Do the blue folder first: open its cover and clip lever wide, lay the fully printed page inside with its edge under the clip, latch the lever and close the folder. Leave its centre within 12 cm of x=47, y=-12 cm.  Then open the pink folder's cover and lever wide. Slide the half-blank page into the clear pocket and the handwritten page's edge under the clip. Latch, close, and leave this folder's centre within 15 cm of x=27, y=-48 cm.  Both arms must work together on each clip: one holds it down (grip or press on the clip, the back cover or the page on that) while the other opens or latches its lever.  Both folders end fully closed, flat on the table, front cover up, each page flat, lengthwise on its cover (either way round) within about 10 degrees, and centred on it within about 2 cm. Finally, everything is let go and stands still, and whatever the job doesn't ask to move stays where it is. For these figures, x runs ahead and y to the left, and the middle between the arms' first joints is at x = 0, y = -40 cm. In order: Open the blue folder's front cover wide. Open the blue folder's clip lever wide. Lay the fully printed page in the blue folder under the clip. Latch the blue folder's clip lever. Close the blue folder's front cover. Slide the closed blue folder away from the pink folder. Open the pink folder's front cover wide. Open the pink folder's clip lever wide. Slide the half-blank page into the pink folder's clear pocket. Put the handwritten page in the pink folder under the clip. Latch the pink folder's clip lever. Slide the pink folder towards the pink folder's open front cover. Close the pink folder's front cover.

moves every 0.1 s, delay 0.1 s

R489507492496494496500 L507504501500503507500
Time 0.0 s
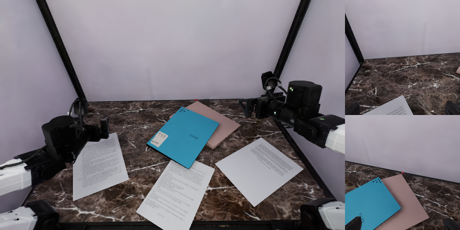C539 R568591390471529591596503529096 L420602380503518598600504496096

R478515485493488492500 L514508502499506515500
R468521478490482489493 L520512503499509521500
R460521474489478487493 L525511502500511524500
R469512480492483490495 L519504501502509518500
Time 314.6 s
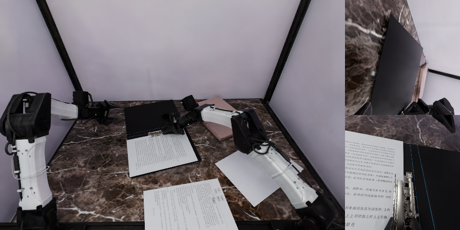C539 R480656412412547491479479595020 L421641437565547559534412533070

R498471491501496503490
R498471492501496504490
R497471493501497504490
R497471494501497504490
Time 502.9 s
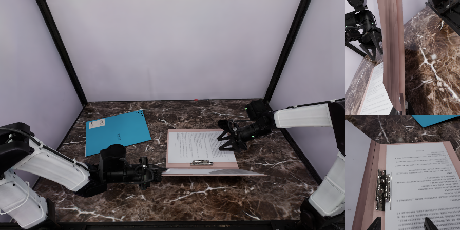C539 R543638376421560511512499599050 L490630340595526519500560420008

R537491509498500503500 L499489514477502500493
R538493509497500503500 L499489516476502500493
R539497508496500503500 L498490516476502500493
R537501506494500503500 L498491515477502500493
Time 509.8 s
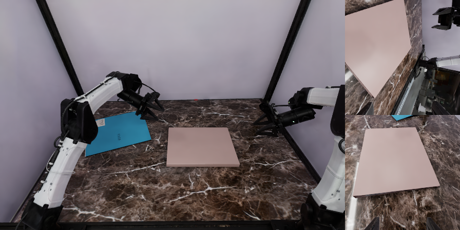C539 R582631389419557517520500598054 L481620402583548471546412486065

L498503494
L498500495
L498499496
L499497497
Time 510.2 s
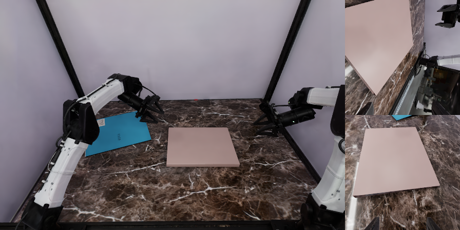C539 R582631389419557517520500598054 L480623401582548469546412488065

L500497498
L500497499
L500494500
L500494500
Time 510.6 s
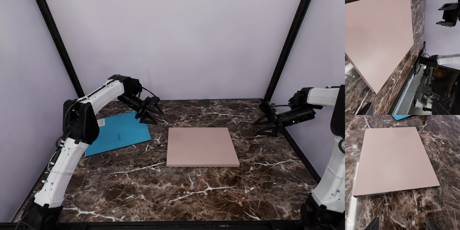C539 R582631389419557517520500598054 L480624401582547468546412489065

L501494500
L500494500
L501493501
L500494501
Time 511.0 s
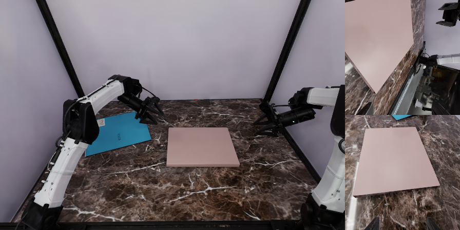C539 R582631389419557517520500598054 L480624400582547468546412490065

L501496501
L500498501
hold
hold
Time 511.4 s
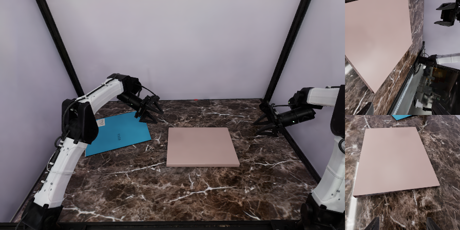C539 R582631389419557517520500598054 L480622400582547468546412488065

hold
hold
hold
hold
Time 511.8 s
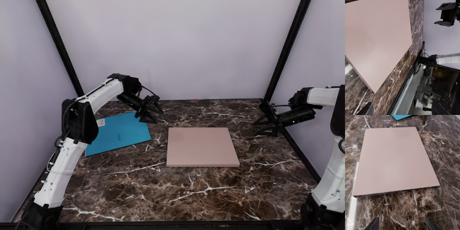C539 R582631389419557517520500598054 L480622400582547468546412488065

hold
hold
hold
hold
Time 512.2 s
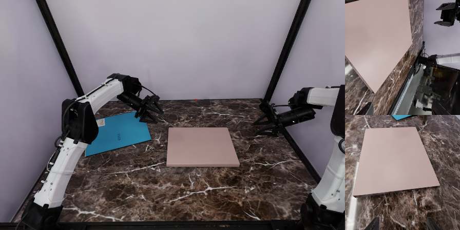C539 R582631389419557517520500598054 L480622400582547468546412488065

hold
hold
hold
hold
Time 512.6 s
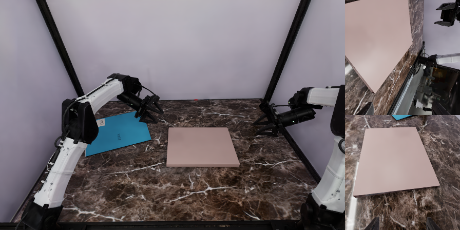C539 R582631389419557517520500598054 L480622400582547468546412488065

done
